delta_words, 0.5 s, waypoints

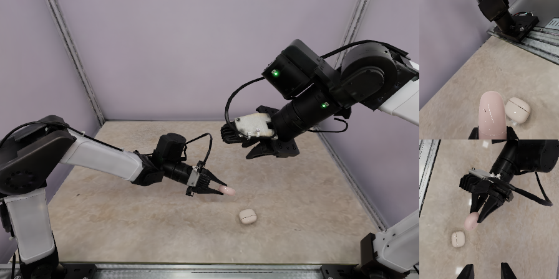R 85 309 337, -51 82 25, -20 -39 90, 23. L 28 495 374, 93 28 -25, -37 59 -71, 20. Camera 642, -1 64 77, 100 1 0

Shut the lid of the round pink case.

R right 5 up 4 near 2 tipaway 0 close 1 L left 27 down 58 near 3 tipaway 23 ccw 5 tipleft 10 close 7
